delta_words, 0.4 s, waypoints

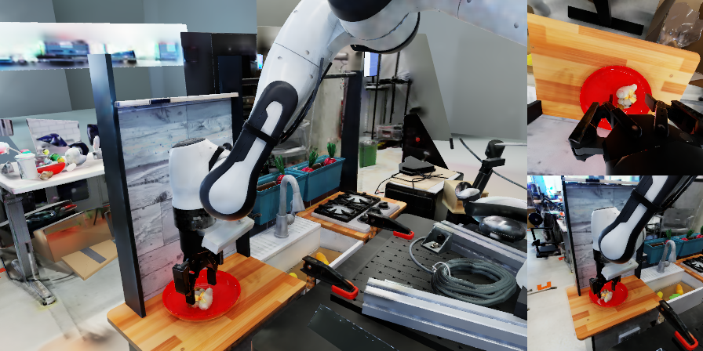R -139 485 665, 2 100 -2, -47 -1 -88, 72. Camera 635, 0 30 95, 100 0 0

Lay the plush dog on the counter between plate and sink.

R left 5 down 23 away 4 tipaway 1 tipleft 1 close 40
